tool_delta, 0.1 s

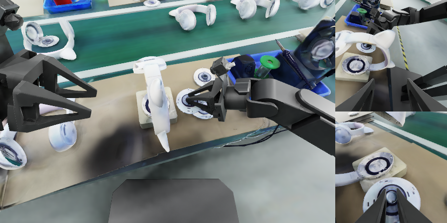R 65 333 235, -85 43 30, 36 6 93, 16. L -126 190 128, 89 45 3, 19 -31 -93, 49. Base. Camera 397, 0 87 50, 100 0 0

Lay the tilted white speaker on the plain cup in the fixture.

R503497502512503493484 L500500500500500500501 B500500500
